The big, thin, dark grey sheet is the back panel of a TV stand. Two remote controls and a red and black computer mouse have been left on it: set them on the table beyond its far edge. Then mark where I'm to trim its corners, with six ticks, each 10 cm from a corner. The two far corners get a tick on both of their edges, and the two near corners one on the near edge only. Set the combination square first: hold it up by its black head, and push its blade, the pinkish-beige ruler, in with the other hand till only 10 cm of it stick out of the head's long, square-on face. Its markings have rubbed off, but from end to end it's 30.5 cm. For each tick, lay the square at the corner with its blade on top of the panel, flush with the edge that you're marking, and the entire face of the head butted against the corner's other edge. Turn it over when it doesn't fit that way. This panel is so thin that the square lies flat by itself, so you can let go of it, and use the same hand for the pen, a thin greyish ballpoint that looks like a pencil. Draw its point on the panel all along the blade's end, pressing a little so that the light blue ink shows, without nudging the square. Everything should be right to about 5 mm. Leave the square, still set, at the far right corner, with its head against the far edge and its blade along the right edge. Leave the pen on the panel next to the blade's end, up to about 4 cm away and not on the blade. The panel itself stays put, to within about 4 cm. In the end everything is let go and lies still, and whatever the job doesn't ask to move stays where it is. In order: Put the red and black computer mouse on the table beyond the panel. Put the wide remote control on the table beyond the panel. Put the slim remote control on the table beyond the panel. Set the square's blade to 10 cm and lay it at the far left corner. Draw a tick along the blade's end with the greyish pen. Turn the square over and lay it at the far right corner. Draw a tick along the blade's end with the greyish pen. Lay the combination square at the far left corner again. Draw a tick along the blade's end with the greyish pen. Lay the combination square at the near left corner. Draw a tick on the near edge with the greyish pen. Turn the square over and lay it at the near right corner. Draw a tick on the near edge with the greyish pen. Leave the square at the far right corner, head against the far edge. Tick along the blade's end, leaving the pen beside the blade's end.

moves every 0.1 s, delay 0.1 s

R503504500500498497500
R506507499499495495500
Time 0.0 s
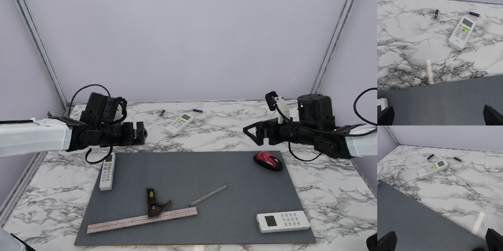C541 R551622390438542566578529555095 L455629388526566570596478486094

R510515498498490490500
R514520498498486486500
R516523498497483483500
R514520497498480481500
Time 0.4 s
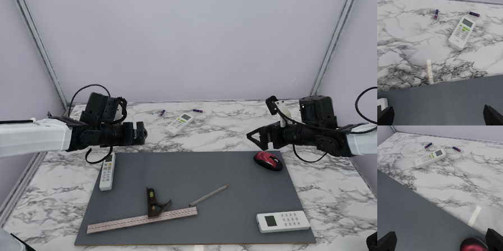C541 R555628389438550560577525559095 L455629388526566570596478486094

R513517497499478481500
R513518496499477481500
R514521494498477481500
R514521493497478482500
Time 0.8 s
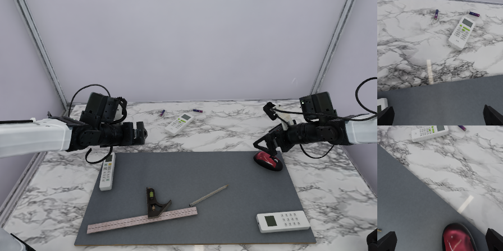C541 R560635389440563549570513570095 L455629388526566570596478486094

R510514494498482487500
R509510495499484489500
R508507496499486492500
R507505498500488493500
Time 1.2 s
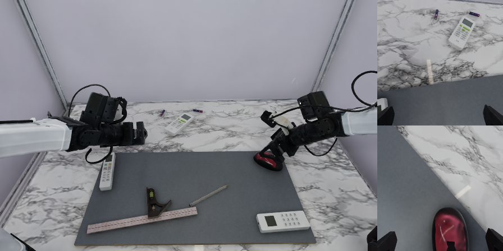C541 R564642387444574537559505580095 L455629388526566570596478486094

R506504499500490494500
R504502499500492496500
R503502501500493497500
R503502503500495498500
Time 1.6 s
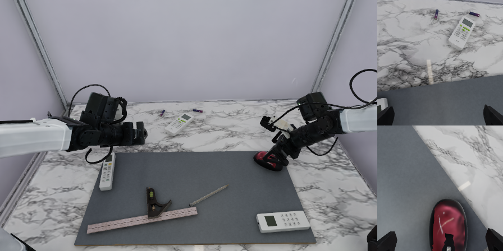C541 R565645385446578532553503585095 L455629388526566570596478486094

R503503504501496499500
R502501504501497499500
R501498505
R500497505
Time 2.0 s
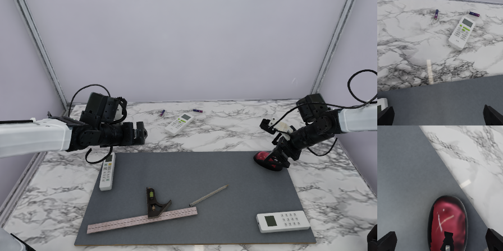C541 R566646385446579530551502586095 L455629388526566570596478486094

R500497505
R500496505
R500496505
R500496505
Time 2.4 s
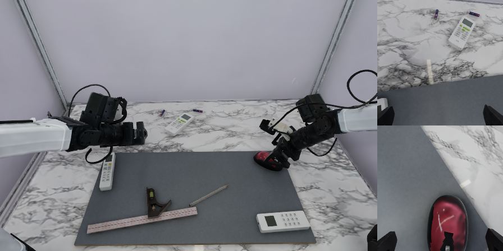C541 R566647385446579530551502586095 L455629388526566570596478486094

R500496504
R500497501
hold
R499500498
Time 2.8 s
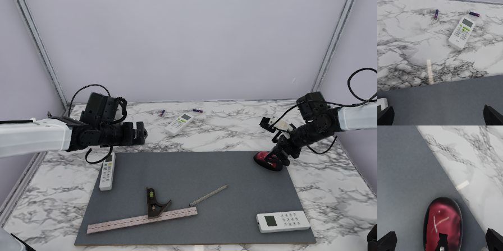C541 R566646387447579531551501586095 L455629388526566570596478486094

R499499499
R499499499
hold
hold
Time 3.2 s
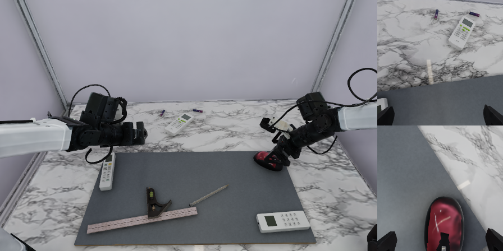C541 R566646386446579530550502586095 L455629388526566570596478486094

hold
R499503501500504501500
R499506502500507501500
R499514504501513501500
R500521505501518500500
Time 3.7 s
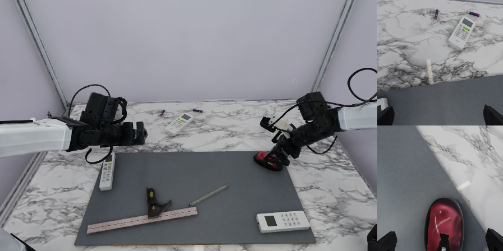C541 R566645388446577532553502585095 L455629388526566570596478486094

R502522503500516499500
R501520504501512499500
R501518505502509499500
R502520502502507498500
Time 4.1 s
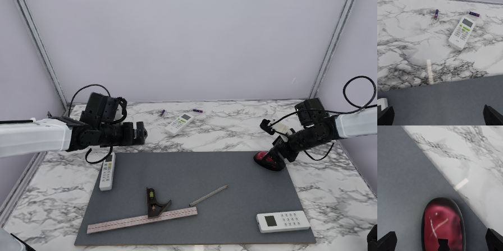C541 R567650388449577538562503578095 L455629388526566570596478486094

R501520500501505498500
R501517500501504498500
R500515500501503498500
R501516498501503498500
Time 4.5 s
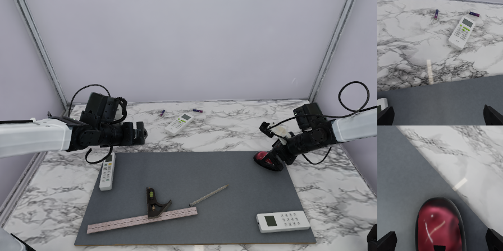C541 R567654389450577539564504577095 L455629388526566570596478486094

R501517497501502498500
R501515496500502497500
R501512497500502497500
R501508498501502497500
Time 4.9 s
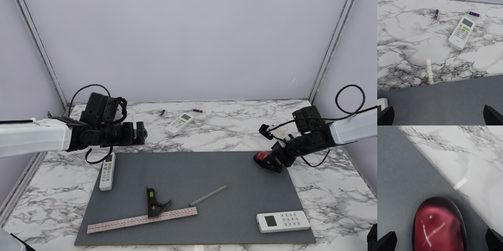C541 R567656389450577539564504576095 L455629388526566570596478486094

R501507498501502498500
R500507497501502498500
R500508497501502498500
R501507497
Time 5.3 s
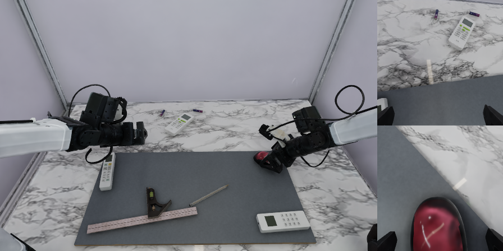C541 R567657389450577540565503576095 L455629388526566570596478486094

R501505498
R501502500
hold
hold
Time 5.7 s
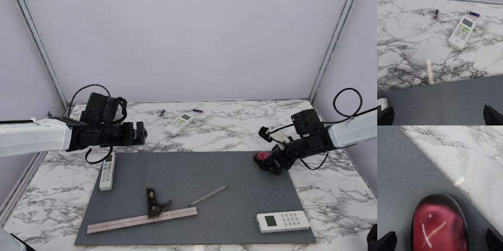C541 R567658389452578541566501575095 L455629388526566570596478486094

hold
R500501499499500500460
R500501499499500500460
R499489500499500500460
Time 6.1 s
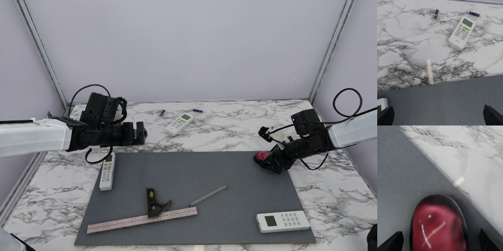C541 R567658389452578541566501575062 L455629388526566570596478486094

R499478502499500500460
R496459513499500500460
R493441524500501500460
R489441539
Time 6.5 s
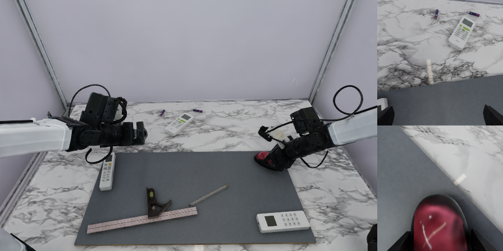C541 R567654390453580538567504574061 L455629388526566570596478486094

R487450546504501501490
R488469543
R489489541498502500490
R489496541497502499490
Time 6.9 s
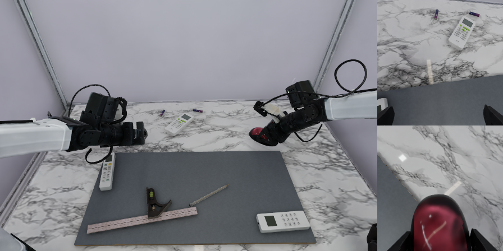C541 R563642404453577542567501574061 L455629388526566570596478486094

R488493544
R490487536
R490484538
R490485538502501501490
